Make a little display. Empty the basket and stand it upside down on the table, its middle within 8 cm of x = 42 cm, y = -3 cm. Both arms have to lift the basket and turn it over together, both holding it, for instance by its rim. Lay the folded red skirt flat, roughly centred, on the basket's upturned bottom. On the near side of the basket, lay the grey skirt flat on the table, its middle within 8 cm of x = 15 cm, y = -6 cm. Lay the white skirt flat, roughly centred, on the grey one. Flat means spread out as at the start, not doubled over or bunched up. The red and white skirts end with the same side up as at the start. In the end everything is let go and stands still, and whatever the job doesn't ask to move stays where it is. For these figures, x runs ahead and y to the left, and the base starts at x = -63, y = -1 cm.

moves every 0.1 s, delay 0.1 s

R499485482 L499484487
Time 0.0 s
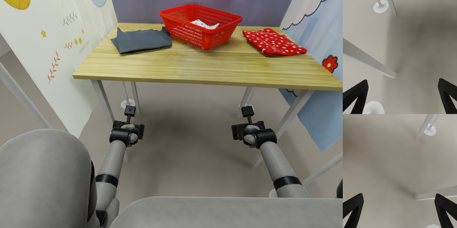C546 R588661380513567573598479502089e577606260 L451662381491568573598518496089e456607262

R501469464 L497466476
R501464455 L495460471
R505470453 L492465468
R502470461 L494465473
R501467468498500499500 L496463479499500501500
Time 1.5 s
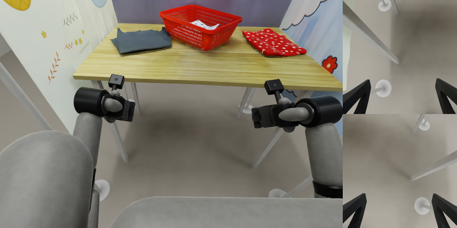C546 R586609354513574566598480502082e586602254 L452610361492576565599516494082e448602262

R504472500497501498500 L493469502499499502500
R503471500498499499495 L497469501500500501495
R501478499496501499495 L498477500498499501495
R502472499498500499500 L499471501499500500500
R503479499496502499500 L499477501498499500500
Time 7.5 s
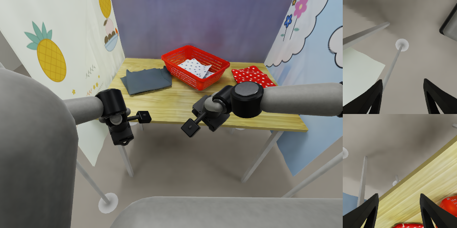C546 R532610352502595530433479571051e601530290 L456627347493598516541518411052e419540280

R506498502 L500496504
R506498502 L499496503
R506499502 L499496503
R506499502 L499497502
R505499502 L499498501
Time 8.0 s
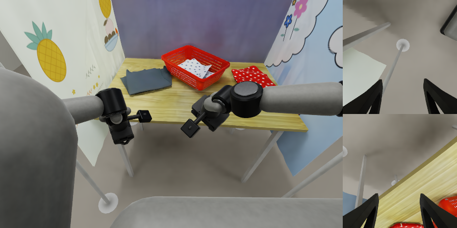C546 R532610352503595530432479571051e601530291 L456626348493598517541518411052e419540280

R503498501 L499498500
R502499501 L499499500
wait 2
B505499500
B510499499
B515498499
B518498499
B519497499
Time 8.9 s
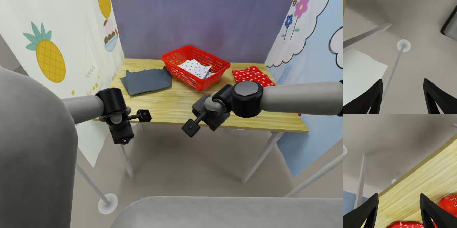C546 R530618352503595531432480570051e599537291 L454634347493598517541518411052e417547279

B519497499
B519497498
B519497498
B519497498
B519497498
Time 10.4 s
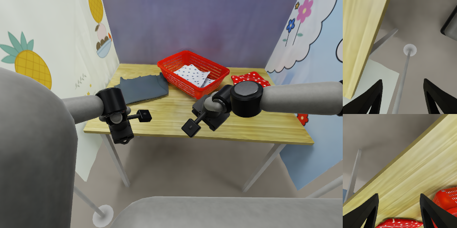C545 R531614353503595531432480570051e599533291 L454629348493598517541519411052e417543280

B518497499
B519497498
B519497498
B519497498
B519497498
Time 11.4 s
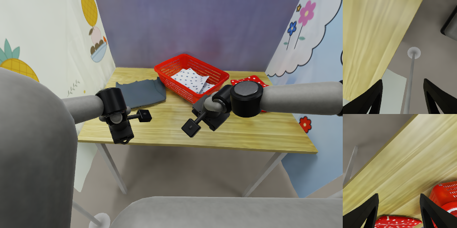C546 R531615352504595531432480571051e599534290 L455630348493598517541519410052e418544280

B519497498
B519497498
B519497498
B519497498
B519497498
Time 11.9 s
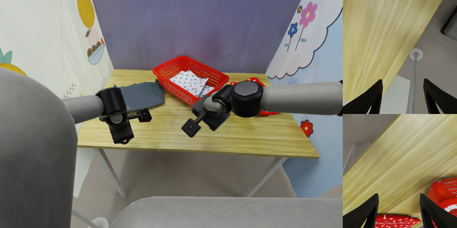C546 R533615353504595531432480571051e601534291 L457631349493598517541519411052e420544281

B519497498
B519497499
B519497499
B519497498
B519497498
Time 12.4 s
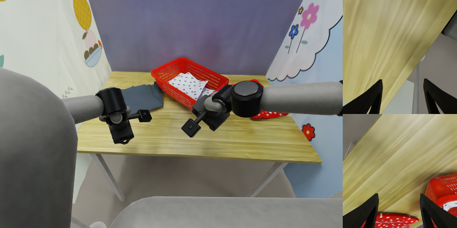C546 R532613352503595531432480570051e600532291 L455629347493598517541519411052e419542279

B519497498
B519497498
B519497498
B519497499
B519497499
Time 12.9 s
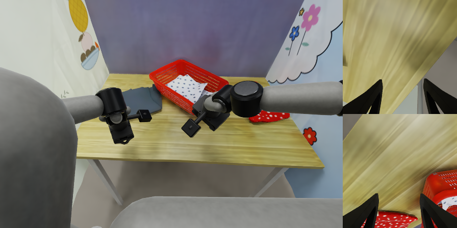C546 R529613353504595531432480571051e597532291 L453629349493598517541519410052e416542281

B519497498
B519497498
B518497498
B518497498
B518497498
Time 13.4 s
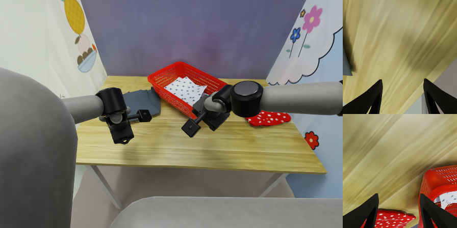C546 R531615351503595531432480570051e600535290 L455631347493598517541519411052e418545279

B519497498
B519497499
B519497499
B519497498
B519497498
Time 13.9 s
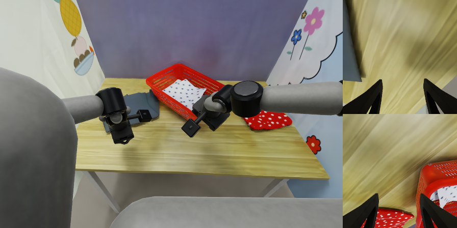C545 R533615351503595531432480570051e601534289 L456630346493598517541519411052e420544278

B519497498
B519497498
B519497498
B519497498
B519497498
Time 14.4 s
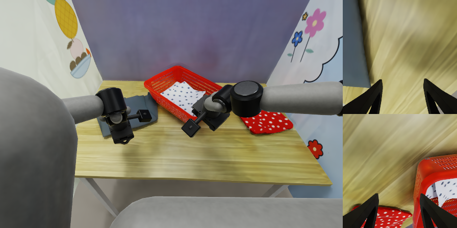C545 R526616356503595531432480571051e594535294 L449632351493598517541519411052e412545283

B519497499
B519497499
B519497498
B519497498
B519497498
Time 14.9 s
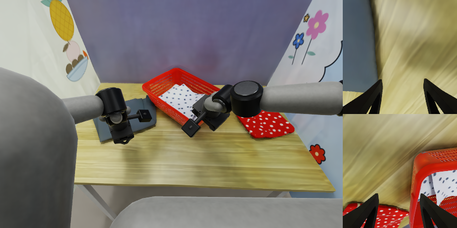C546 R534613354503595531432480570051e602533293 L457629349493598517541519411052e421543281

B519497498
B519497498
B519497499
B519497499
B519497498
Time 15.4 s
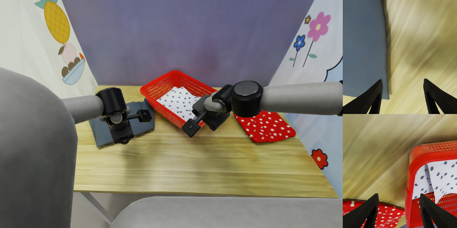C546 R532614355503595531431480570051e601534294 L456630349493598517542519411052e420544280

B519497498
B519497498
B519497498
B514498499
B509498499
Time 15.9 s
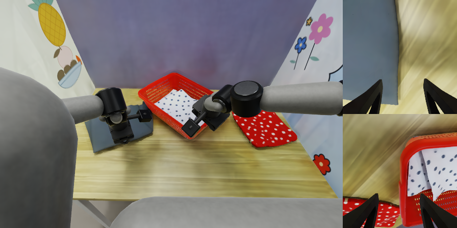C545 R532615353503595531432480570051e600535291 L455631348493598517541519411052e419545280

hold
hold
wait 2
R504508509500499500500 L500512506500501500500
R507515517500498500500 L499523510
R508514515500498500500 L501522507
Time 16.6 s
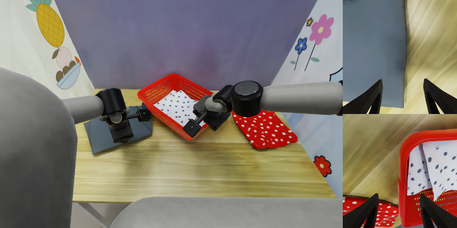C545 R538616354506595530432482571051e601533289 L455632350492598518540520411052e421543279

R499513509 L505519504
R496514507 L503516506
R497515506 L502515505
R497509503 L503510503
R497506503 L502505503
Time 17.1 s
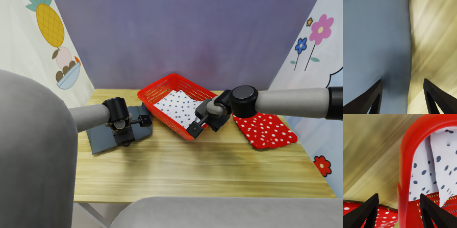C545 R538623357505595529431482570051e600537290 L456640351492598517540519410052e423549282

R497506504 L502504503
R498507504 L501505502
R497507503 L502505501
R497506503 L502504502
R497503502501500501478 L502504502501501500478
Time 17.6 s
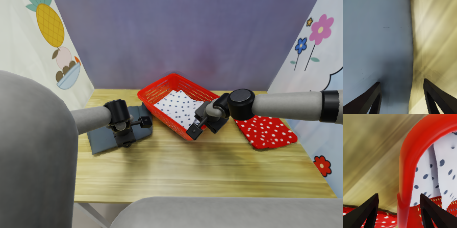C545 R538626358505595530431482570051e599539291 L456642352492598517540519410052e424551282

R497500501501500501478 L502503501501501500478
R497498501501499501469 L503504499500500500468
R497498501501499501481 L503505498499500500480
R498499501500500500482 L502505497499500500481
R498499500500500500490 L501504497499500500491
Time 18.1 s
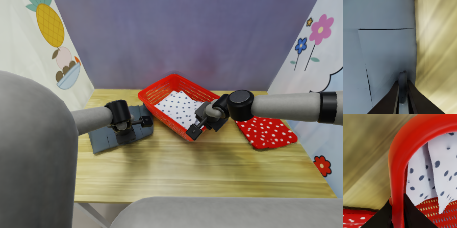C545 R538626358504595530430481569010e599540291 L456643353492598518539520410009e424551282

R498499500500500500491 L500503497499500500491
R499500500500500500491 L500503497499500500491
L500503497
L500503497
L500502497
L500502497
L500502498
L500501498
L500501498
L500501498
hold
L501498484
L502495469498501499492
L501494461496501499492
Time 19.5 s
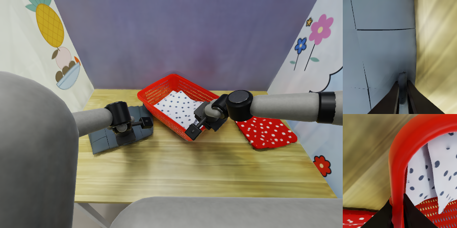C545 R537626359504595531430480569010e599540292 L457643348493598518538520410009e423550280

L498493464497502499492
L498493465498503499492
L499493469499502499492
L500493470499503499492
L502493469499506499492
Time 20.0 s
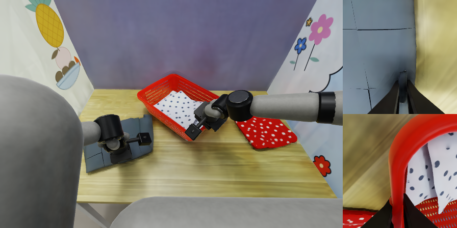C545 R537626359504595531430480569010e599540291 L457642329495599512534513407009e417545272

L502494470498506500492
R507498504500494500491 L503494472498507500492
R513498508500488500491 L506493472498510499492
R514498507500488500491 L506493476498509499492
R515498510500487500491 L511493483497510499492
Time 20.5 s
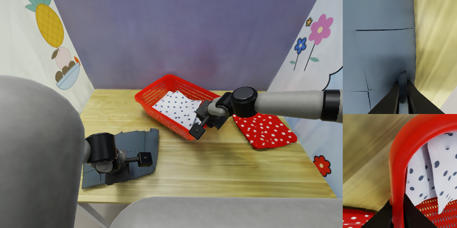C545 R540626361499595531423479560009e600539291 L460642311498600506521506402009e415540267

R516497513500484499491 L518494486496514499492
R518498515500484499491 L531494493496514498492
R517498515500484499491 L540493504497512498492
R511498511500488499491 L534493509499508498492e511504521
R509498511500490498491 L532494508501504498492e512506521
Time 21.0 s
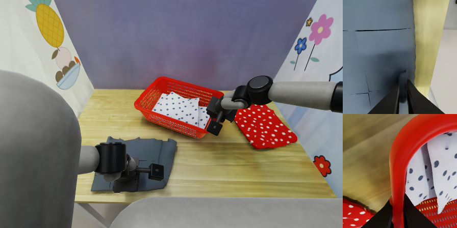C545 R548626368490595530411478539009e600537291 L474642305501600497500497400009e418541271

R508498512500488498491 L531493512503502500492
R508498512500488499491 L537493511502503499492
R507499512500487499491 L541494509
R506498514501486499491 L538495508
R504498513501487499491 L539495508
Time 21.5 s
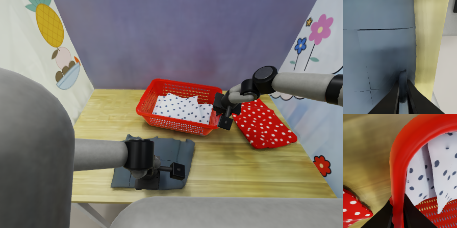C545 R552626375484595528404478520009e596538295 L488642307499600499498499400009e426549281

R503498514500488499491 L540494507
R502498515500487499491 L540495507
R501500513500487499491 L539495507
R499501506500493499514 L540494507
R497501500499498499508 L540494507
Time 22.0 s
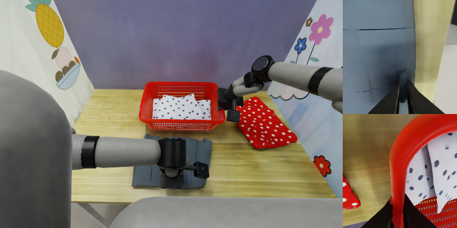C545 R554625382480595525402479502010e589540300 L505642308499600499498499400009e437560289

R498499500500499499506 L540494506
R497497499500499500514 L525496504501500499514e520504512
R499495499500499500514 L510499504e508497507
R502483496500499499513 L501497507502499500515
R503472494501499499506 L499495509503500500506
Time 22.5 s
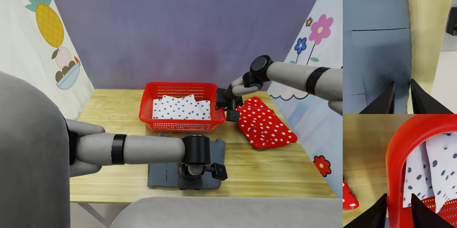C545 R553625380480595524402479501033e590538299 L515642307500600497498497400022e446564294

R507460494 L500484508502500499513
R511454495 L500473507502500499511
R497469486499500499505 L498464508502502500508
R483486476496499497505 L496461509501503500500
R479495478496498498500 L494467510502503500500
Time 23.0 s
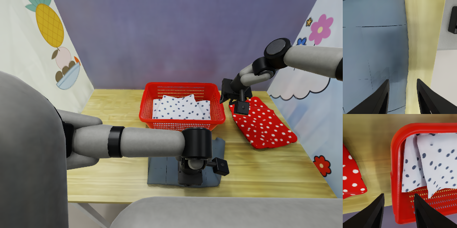C545 R554611373483596522402482503039e595530295 L515632308500600499495499400036e444556296

R476496478495498498507 L489473512502508499500e491447506
R477495477494499496507 L484476515501513499500e489431502
R482494485496498497500 L485479520504508501500
R487496489494498497510 L483482523504510501506
R488499486490498495510 L484483517501516498506
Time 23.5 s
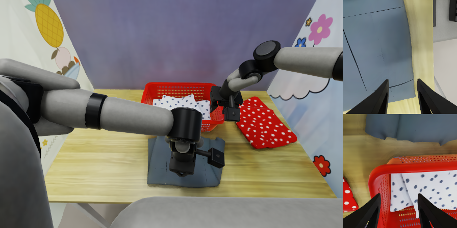C545 R545612363487599511401486502050e593528295 L511624310502600497476497403038e440534296

R488502484487498493516 L476478523502518500506
R488503485487497493511 L476476527504517500500
R492500493493498496506 L478478522503518499505
R496497498 L478479521502518499500
R499496500 L478481523502518500506
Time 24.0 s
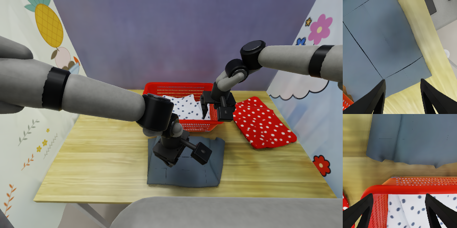C545 R540614358494600494400494501065e587529300 L501617319504600496445499417045e435518288

R501496501 L481482523502518500500
R500497501 L486487525502518499505
R500497501 L491490529502518499500
R500497500 L494492532502519499505
R501498500 L496495530502519499500
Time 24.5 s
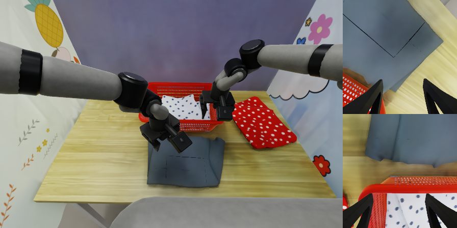C545 R540614358495600494400495501065e586529300 L494614331505600496420501440052e434514286

L499496528501520499506
L500495529501520499500
L500495530501519499505
L500496528501519499500
L502496517501512499500
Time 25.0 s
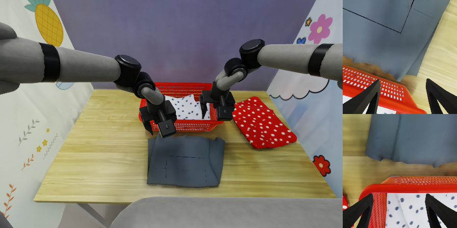C545 R540614358495600494400495501065e586529300 L492614345505600494405503470059e438519292

L503496515501511499500
L502495518501513499500
L502494522501512498500
L504494513501507498500
L505495510501505498507
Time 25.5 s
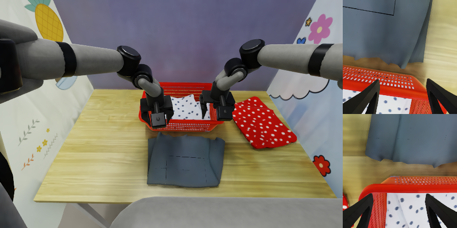C545 R540614358495600494400495501065e586529300 L491615352505600493401504487059e442523297

L503494511502506499507
L503493513502507499500
L503493511501506498500
L504494511501506498500
L504495510501506499500
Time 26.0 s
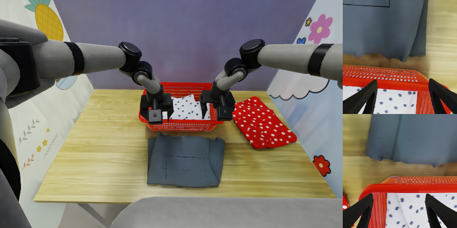C545 R540614358495600494400495501065e586529300 L490615356505600493400505497065e445526300

L505494509501505499500
L505493506502503499500
L504493505
L503493504
L502494504
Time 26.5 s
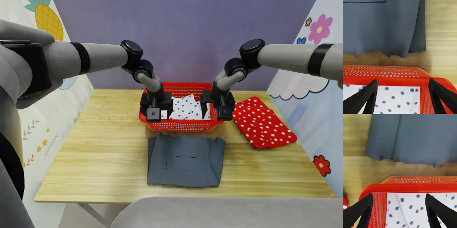C545 R540614358495600494400495501065e586529300 L491615357504600493400504501065e447527301

L503493503
L503493503
L502494503
L502496502
L501497501
L501497501
L500498501
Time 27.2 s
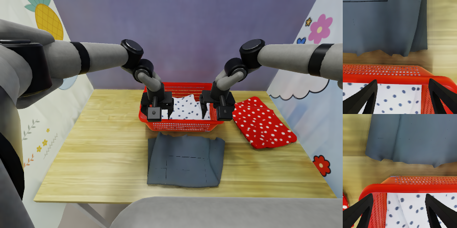C545 R540614358495600494400495501065e586529300 L492614358505600493400505502065e447527301

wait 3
B506501500
B511501500
B515502500
B518502501
B518502500
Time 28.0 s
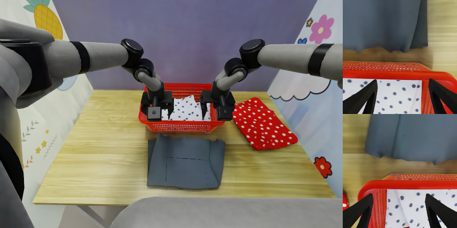C545 R540614359495600494400495501065e586529301 L491614359505600493400505502065e447527302

B519503500
B519503500
B519503500
B519503500
B518503500
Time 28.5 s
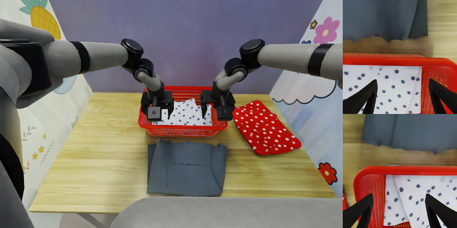C546 R538613359495600494400495501065e584528301 L489613359505600493400505501065e445526302

B518503500
B518503501
B519503501
B519504500
B519504500
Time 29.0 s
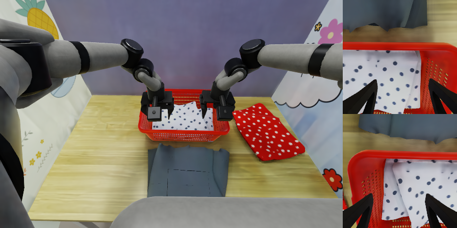C546 R535615358495600494400495499065e582530301 L486616358505600494400505500065e443529300

B519504500
B518503501
B518503501
B518503500
B519503500
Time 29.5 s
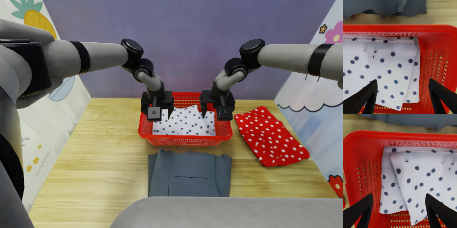C545 R538617360495600494400495500065e584533302 L489618359505600494400505501065e445531302

B519503500
B519503500
B519503500
B518503501
B518503501
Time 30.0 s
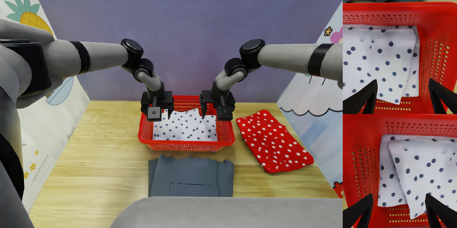C546 R538617359495600494400495501065e584532301 L489618359505600494400505502065e444531302

B518503500
B519503500
B514503500
B509502500
hold
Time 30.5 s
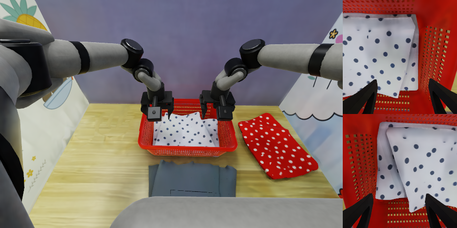C545 R538614359495600494400495501065e584529301 L489614359505600494400505501065e445528302

hold
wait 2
R503512504500501501500 L503512507499501499500
R506525508499503501500 L506525514499503499500
R505523505498503501500 L508523506498503500500
R498527497 L511528495497503500500
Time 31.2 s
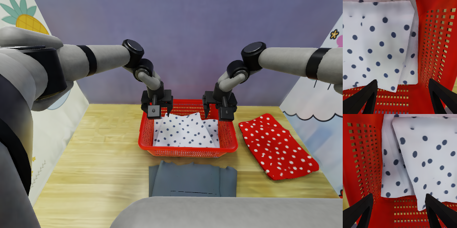C545 R543620360496600494400497505065e583533301 L489620363505600494400505502065e449533304

R494531499 L506532498
R496525499 L505524499
R499526496 L504524494
R497524500 L504523497
R496522501 L505522499
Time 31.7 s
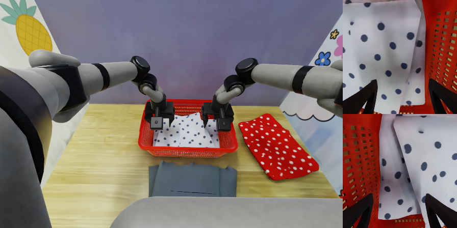C545 R542632361496600494400496503065e581541303 L490632363505600494400505504065e452541306

R496517497 L505516496
R497513498 L505512497
R498512500 L505511499
R499513499 L504510499
R499513497 L504510497
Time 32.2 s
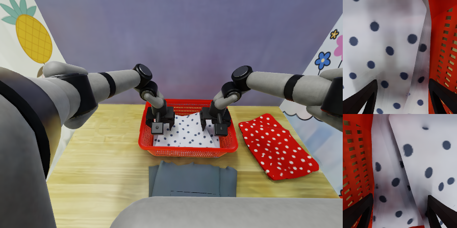C545 R541638361495600494400495503065e579545303 L490639363505600494400505504065e455545306

R499509498 L504507498
R499509498 L504507498
R499509499 L504508498
R500511498 L504509497
R500510497 L503508496
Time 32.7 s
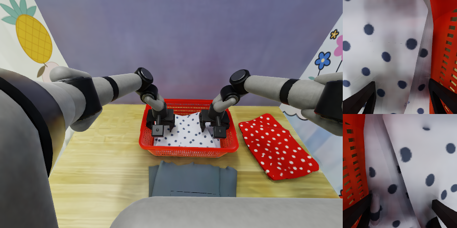C545 R541641362495600495400495503065e578547304 L491641364505600494400506504065e456547307

R499508495499501501460 L503507495499500500460
R500506495499501500460 L502506495499500500460
R499503497499500500460 L502505495499500500460
R498503498500500501460 L501505495499501500460
R497502498500500501460 L501505495499501500460
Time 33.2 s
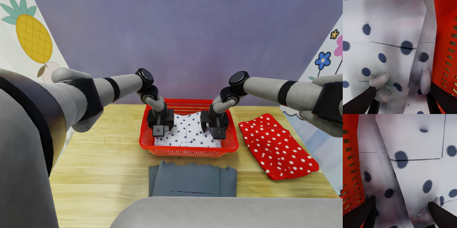C545 R541642361495600494400495503053e577548304 L491642364506600494400507504055e456548307

R498503497 L501504495
R497502497 L501504495
R498502497 L500504495
R499501497 L500504495
R500501497 L500504496
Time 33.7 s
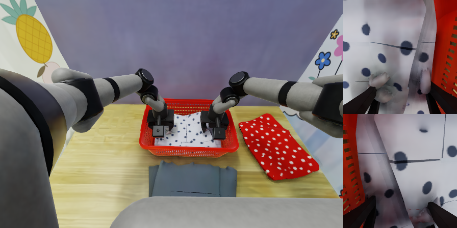C545 R541642361495600495400495504053e578548304 L491642364506600494400507504054e456548307

R500502498 L500504496
R500501498 L501504495
L501503496
R501501499 L501504496
R496478499 L505480495
R491454499 L511457495
R490435504 L511440500
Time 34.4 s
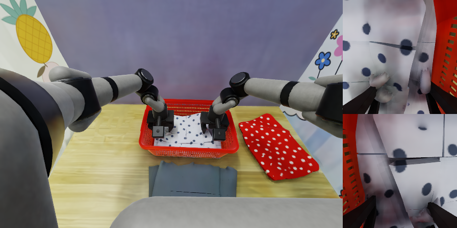C545 R540639356495599490400496504052e580544303 L491638360504599490400504504054e454543306

R491425514504500501490 L510431510
R491428510503500501490 L510432506
R491431505 L511435501
R494434500 L509439495500502499460
R499435498 L505443490500501500460
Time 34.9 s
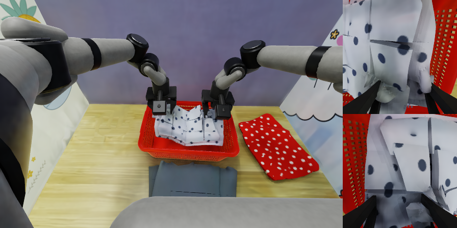C545 R538608358495600492400496505052e585528299 L493607362505600493400505502052e449525302

R499446484 L505453477501501499460
R500455472 L506461467e477467475
R500470467 L504475463
R502479470 L502485465
R500484468 L503490464500501499490
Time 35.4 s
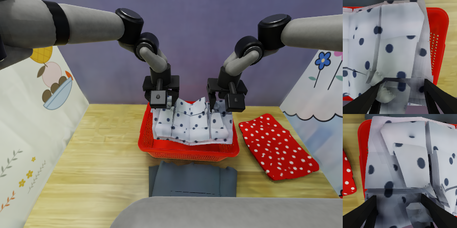C545 R539594343496600492400497504052e593514289 L494593346504600493400504504052e441511293

R499486482 L504491479
R498486484 L505493479
R498489476 L506495471
R497489466 L506495461
R500490481 L505494476
